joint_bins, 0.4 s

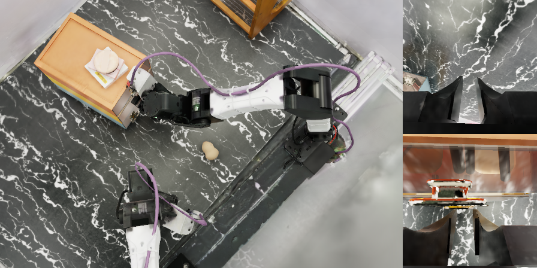R joints 45 105 69 -4 27 18, 390 -18 104, 81 15 -57, 21 -98 5, 28. L joints -37 73 51 -61 8 116, 195 166 90, 2 -17 -98, -44 88 -16, 22. Camera 46 119 1264, 14 -15 -98, -71 -70 0

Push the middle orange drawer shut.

128 128 128 127 127 129 77 128 128 128 128 128 128 61
